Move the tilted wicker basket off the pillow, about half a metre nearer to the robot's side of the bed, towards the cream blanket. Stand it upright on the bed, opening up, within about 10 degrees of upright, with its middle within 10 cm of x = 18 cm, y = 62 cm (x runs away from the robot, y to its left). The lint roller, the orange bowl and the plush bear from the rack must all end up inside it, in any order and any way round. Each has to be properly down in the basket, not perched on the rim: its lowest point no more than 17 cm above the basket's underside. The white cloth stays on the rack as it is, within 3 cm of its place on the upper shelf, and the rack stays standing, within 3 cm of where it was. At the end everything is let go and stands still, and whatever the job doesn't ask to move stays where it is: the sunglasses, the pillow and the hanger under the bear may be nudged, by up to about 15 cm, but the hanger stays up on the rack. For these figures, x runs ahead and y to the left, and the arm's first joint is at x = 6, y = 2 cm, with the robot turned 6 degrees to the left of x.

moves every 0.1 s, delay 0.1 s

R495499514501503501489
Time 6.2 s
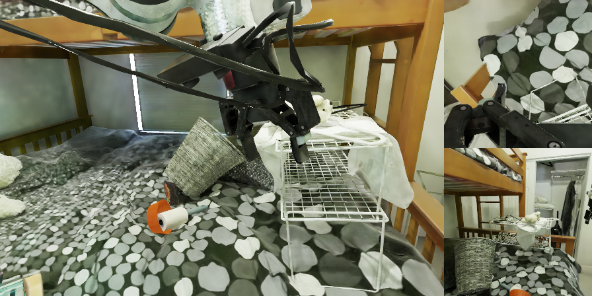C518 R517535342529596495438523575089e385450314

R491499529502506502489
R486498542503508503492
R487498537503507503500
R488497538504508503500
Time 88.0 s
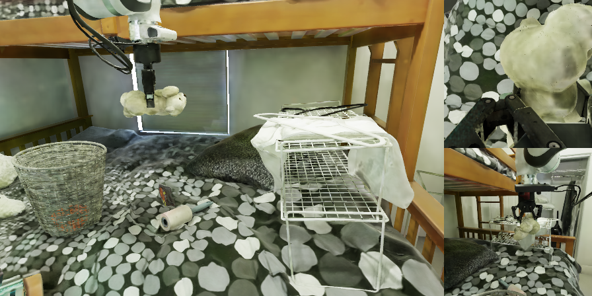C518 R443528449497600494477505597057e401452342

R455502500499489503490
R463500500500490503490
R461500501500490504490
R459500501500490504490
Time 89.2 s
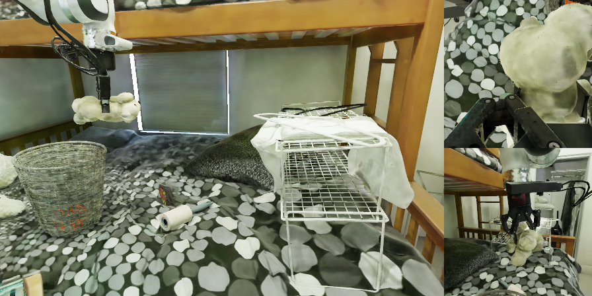C518 R409532451496599486454511588057e396451342

R452505507498489506490
R460504508499491506490
R459504509499491506490
R457503510498491507490
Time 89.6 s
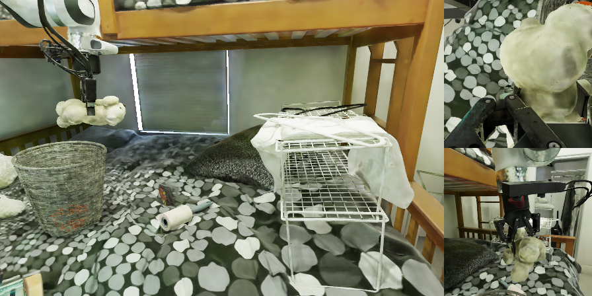C518 R397534451496598483446512583057e395452344

R452503512498490507490
R460501512498492507490
R460506513499493507490
R460511514499494506490
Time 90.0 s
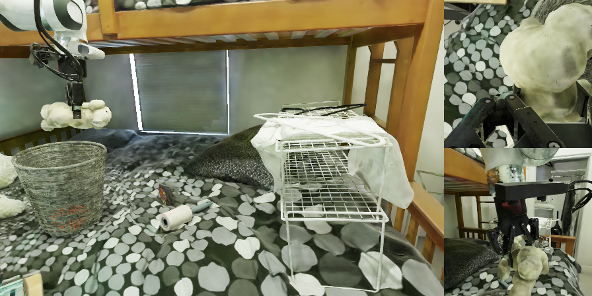C518 R386536452496598480439513578057e394452346

R458514515499494506490
R463512516499495506490
R467514517500498505490
R473514518501499505490
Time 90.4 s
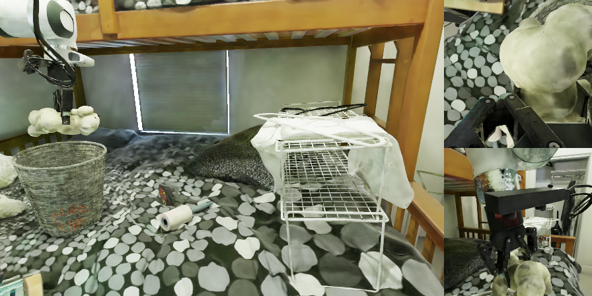C518 R376541452495597477433514573057e393454350

R477514518502500504490
R480513517502501504490
R482510515502501503490
R484507514502501503490
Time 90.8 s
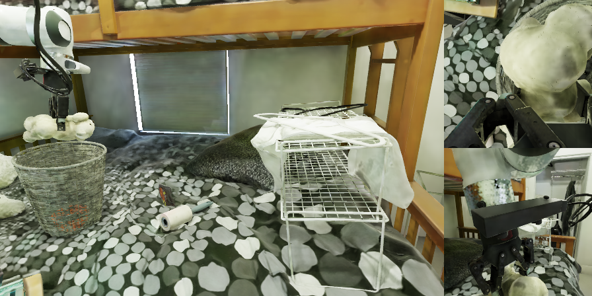C518 R370546454494597476432514572057e393455354

R486506514502501503490
R487505514502501503490
R487505514502501503490
R487505514503501503490
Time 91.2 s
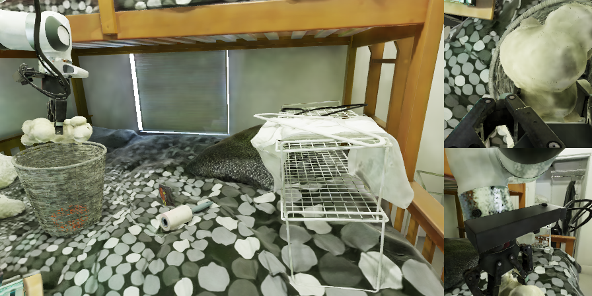C518 R368549455494597476432514572057e393456356

R488503513503501502490
R490501512502501502490
R492500511502501502490
R494499511502500502490
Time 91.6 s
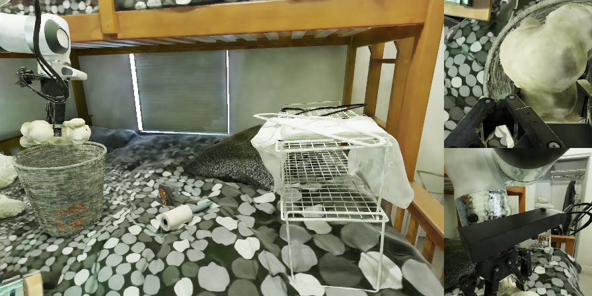C518 R366550455494597476432514572057e393456356

R495498511502501502490
R495498511502501502490
R495498510
R496499507
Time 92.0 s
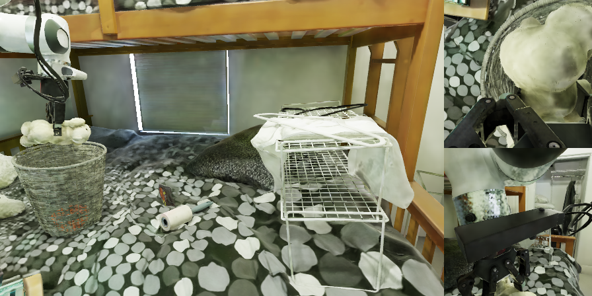C518 R366549457493597477432512573057e393457357

R497500504
hold
hold
hold
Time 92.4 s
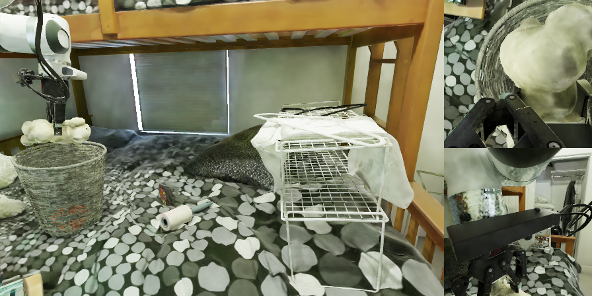C518 R365549458492597478432511573057e393457358

hold
hold
hold
hold
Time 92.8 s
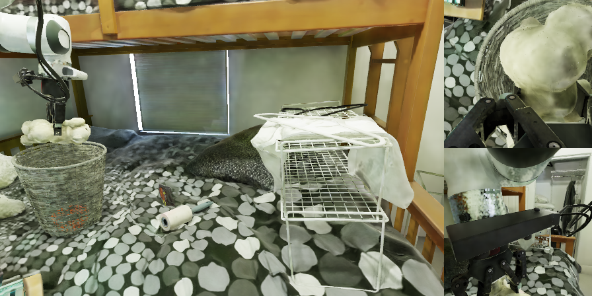C518 R365549458492597477433511573057e393457358

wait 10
R501514501501499499490
R501529503
R501543505502499498490
R502540504
R502544503
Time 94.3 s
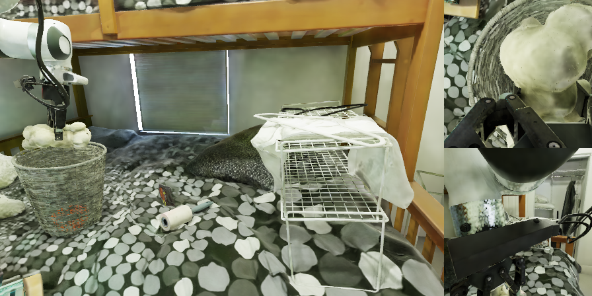C518 R364555459491597479433510574057e393458359

R502546503501499497490
R502551503501498497490
R503541502500498497490
R502542501500499497490
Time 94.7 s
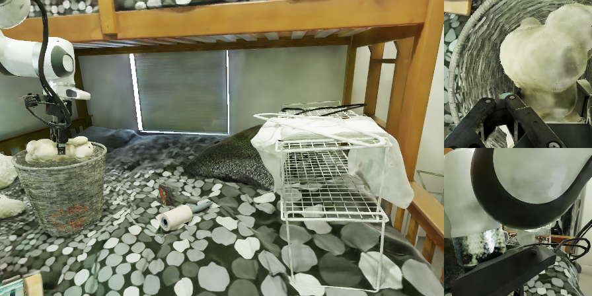C518 R364567460490597479433509574057e394460363

R501544502501499497490
R501549502501499496490
R501540501500499496490
R500542501500499497490
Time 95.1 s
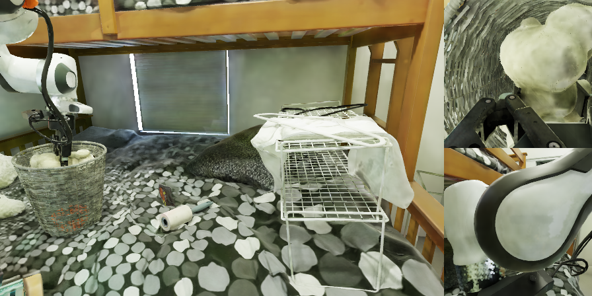C518 R363578460490597479433509574057e394462367

R500544502500499497490
R500547502501499497490
R500541501501499497490
R499537500500499497490
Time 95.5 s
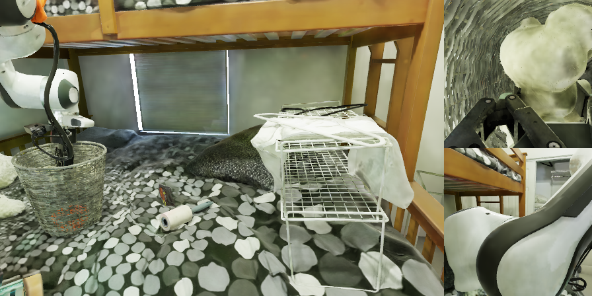C518 R362590460491597479433509574057e394466372

R500532500500499497490
R500528501501499497490
R500526501501499497490
R501523501501499497490
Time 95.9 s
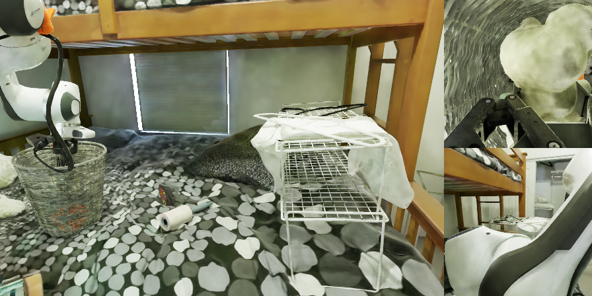C518 R362598460491597479433509574057e395469376

R501520500500499497490
R501518500500499497490
R501516501501499497490
R500516501501499497490
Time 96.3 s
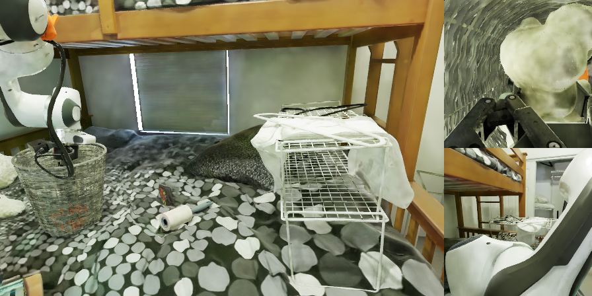C518 R362602460491597479433510574057e395471378

R500516501501499497490
R500514500501499497490
R501511500
R501508500
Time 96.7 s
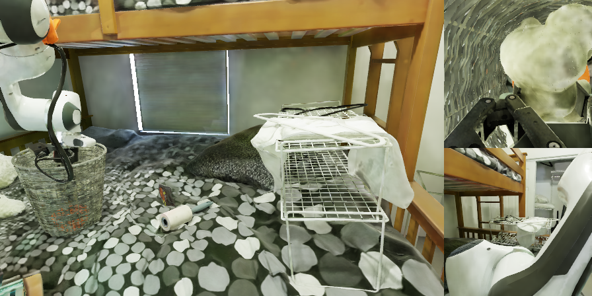C518 R361605460491597479433510574057e394472379

R501507500
R501507500
R500506500
R500505499
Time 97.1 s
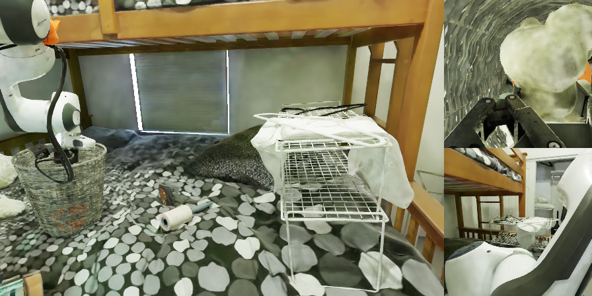C518 R362606460493598480433510573057e394472379

R500502500
hold
hold
hold
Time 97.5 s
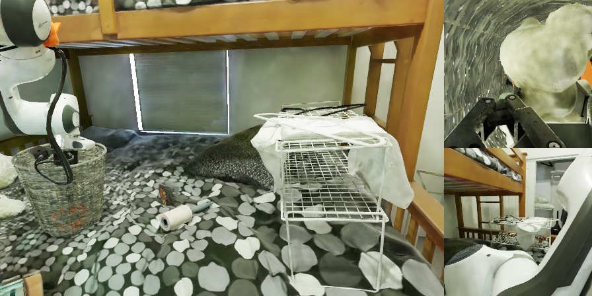C518 R362607460494598480433511573057e394473380

R500499500500500501519
R500499500500500501519
R500499500500500501519
R500499500499500501512
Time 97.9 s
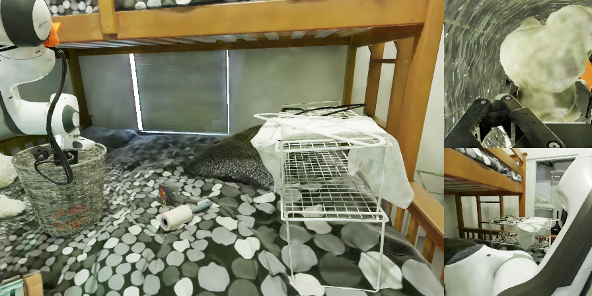C518 R362607460494598480433511573073e394473380

hold
hold
hold
hold
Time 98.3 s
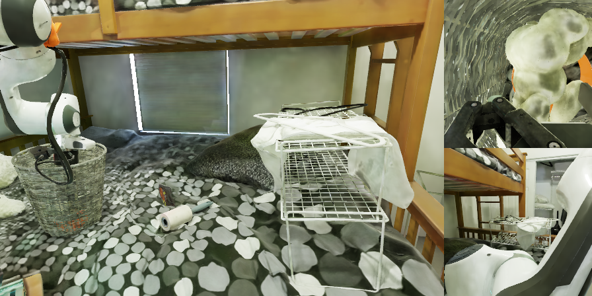C518 R362607460494598480433511573076e394473380

hold
hold
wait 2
R501475499
R503452500
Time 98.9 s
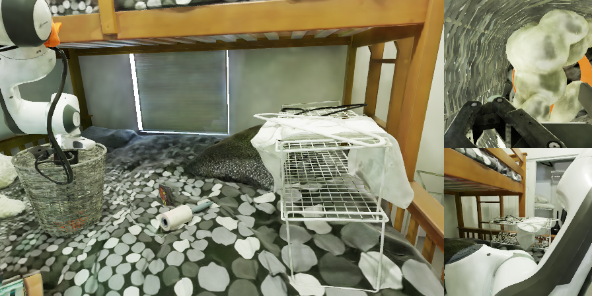C518 R362606460493598479433511573076e395471379

R505430500
R507416499
R507411496
R507413494
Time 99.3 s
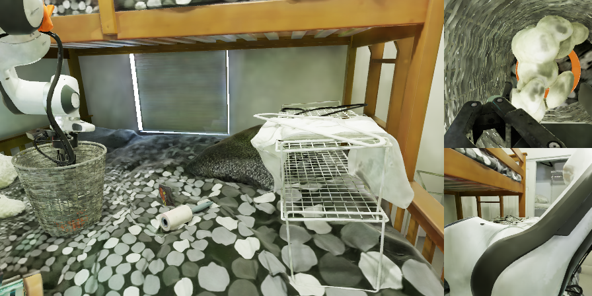C518 R363586462493597478433511573076e395466372

R511417495
R515422496
R532434501501499501500
R546445505
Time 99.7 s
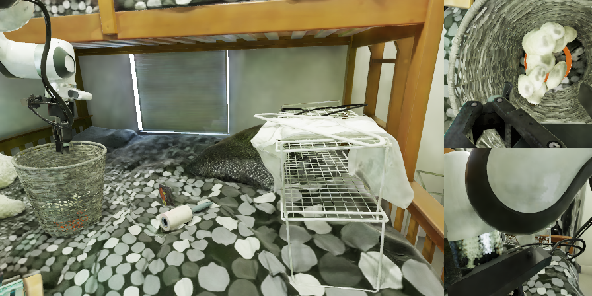C518 R367564461494598479432511573076e394460364

R553466507502499502500
R553483508501499503500
R550494508501499503500
R534499506
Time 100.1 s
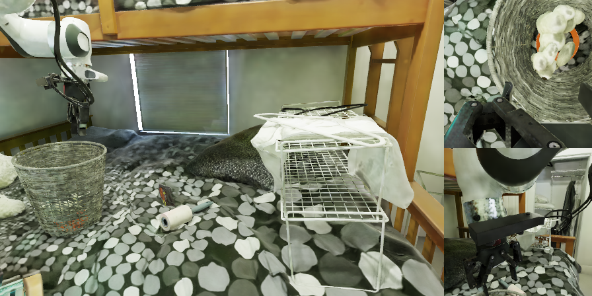C518 R384552464493598480431509572076e397458360

R532501507
R533503509501499502500
R540505511
R534505510
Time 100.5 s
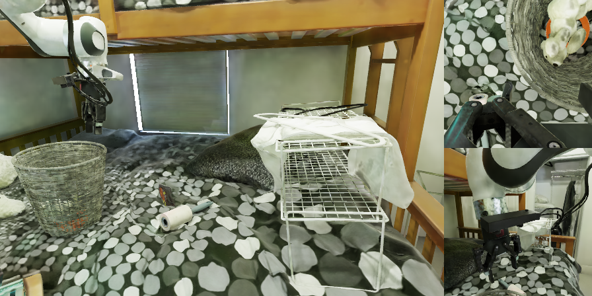C518 R393552465492598481430508571076e399458360

R536509511501499502500
R537512511
R542515512
R534513512501499501500
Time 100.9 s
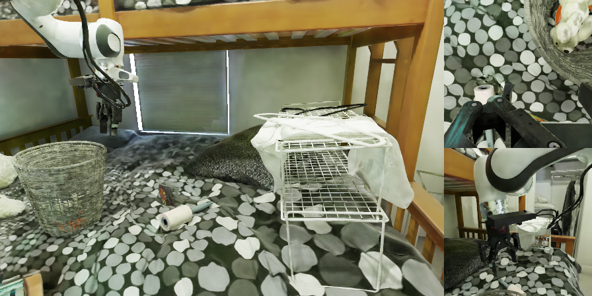C518 R405554466490598481429507571076e402460362

R535517512
R536520513502498501500
R541524513
R534521513
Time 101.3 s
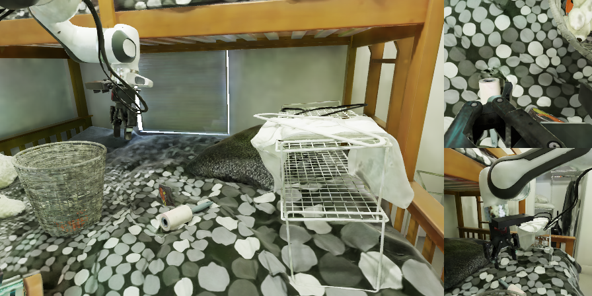C518 R416559468488597481428505570076e406463365

R535525513
R535528513502499499500
R539531513502499499500
R533526512502499499500
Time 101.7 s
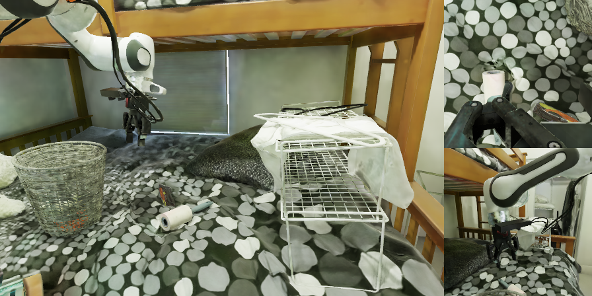C518 R425566469486597481428504569076e410466369

R534529512502499498500
R535532512503498498500
R537535511503498498500
R532530510502498497500
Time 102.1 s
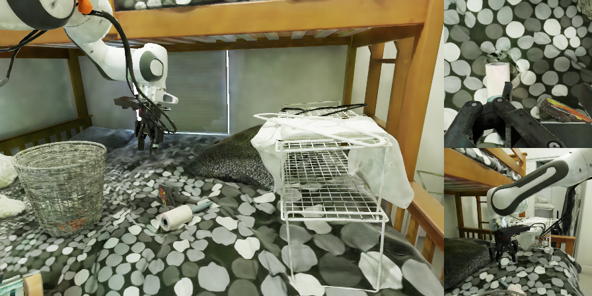C518 R432573470485597481428502569076e414469372

R533531509502498497500
R535533510502498497500
R538536511502498497500
R533530510502499497500
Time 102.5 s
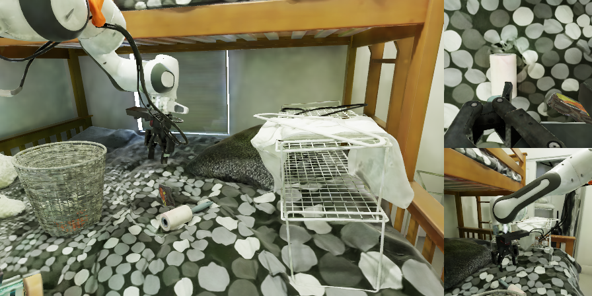C518 R440581471484597482427501568076e418473375

R535532510502499497500
R536534510502498497500
R538535510502498497500
R533531509502498497500
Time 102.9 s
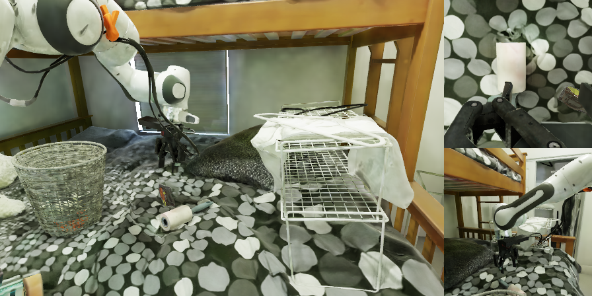C518 R449591472483597483427500568076e422479379

R531529509501498497500
R528525509501498497500
R526522510501498496500
R523520509501498496500
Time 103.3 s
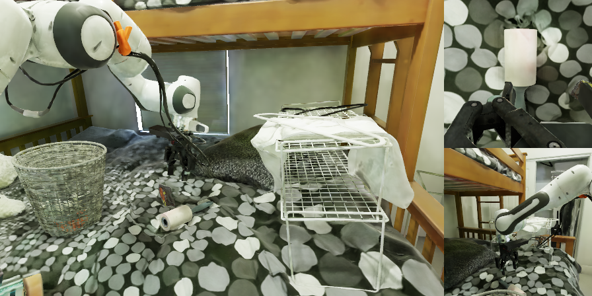C518 R455597472482597483426499568076e426484381

R521517508501499496500
R519515507502499496500
R518513506502499496500
R517512506501499496500
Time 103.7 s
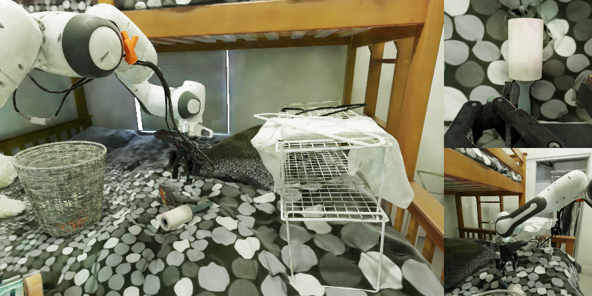C518 R459601473482597483426498567076e428488383

R517512505501498496500
R516512505501498496500
R515511505501498496500
R513509504501499496500
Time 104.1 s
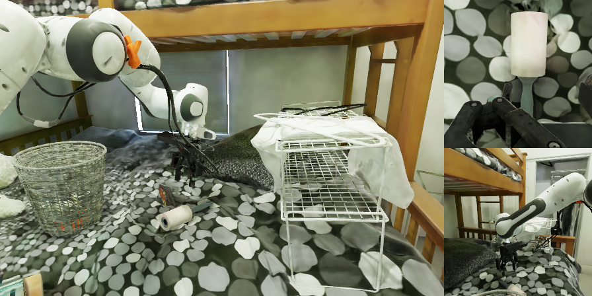C518 R461603474482597484426498567076e428490383

R511507504501499496500
R510506504501499496500
R510505504501499496500
R510505504501499496500
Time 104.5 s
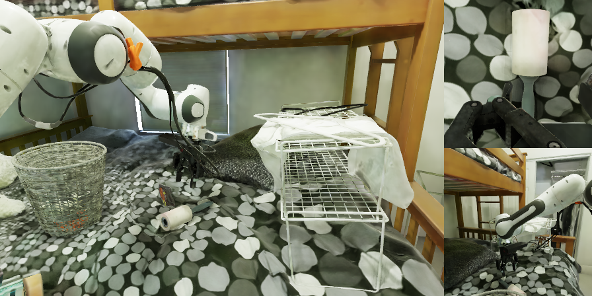C518 R461604474482597484426498567076e429491384

R508505503500499496500
R505504502
R502502502
hold
